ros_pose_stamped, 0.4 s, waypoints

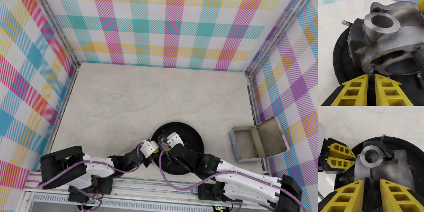R 167 -68 137, 55 43 -72, 65 -76 3, 21. L 180 8 68, 59 -67 -46, -75 -66 0, 8. Camera -90 -10 1000, 48 1 -88, 5 -100 1
right_pose: {position: {x: 0.1666, y: -0.0680, z: 0.1366}, orientation: {x: -0.868, y: -0.324, z: -0.358, w: 0.116}}
right_gripper: {position: 0.0211}
left_pose: {position: {x: 0.1802, y: 0.0085, z: 0.0679}, orientation: {x: 0.778, y: -0.353, z: 0.473, w: 0.214}}
left_gripper: {position: 0.0078}

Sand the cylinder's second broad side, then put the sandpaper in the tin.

right_pose: {position: {x: 0.1715, y: -0.0737, z: 0.1327}, orientation: {x: -0.849, y: -0.380, z: -0.357, w: 0.086}}
right_gripper: {position: 0.0160}
left_pose: {position: {x: 0.1798, y: 0.0077, z: 0.0680}, orientation: {x: 0.779, y: -0.356, z: 0.470, w: 0.212}}
left_gripper: {position: 0.0027}
